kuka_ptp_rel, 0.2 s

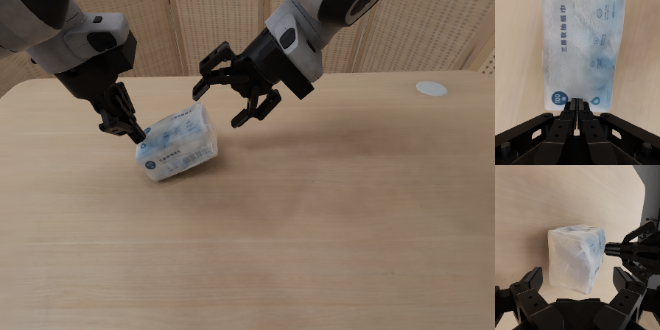R joints 9 23 12 -122 65 131 92, 494 69 120, -14 73 -67, -13 66 74, 85. L joints -1 8 -1 -146 -31 156 56, 467 221 86, 7 -21 -97, -97 -25 -2, 1. Camera 96 -12 398, 68 5 -73, 4 -100 -3

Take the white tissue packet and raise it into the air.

L: GRIP(0.8)
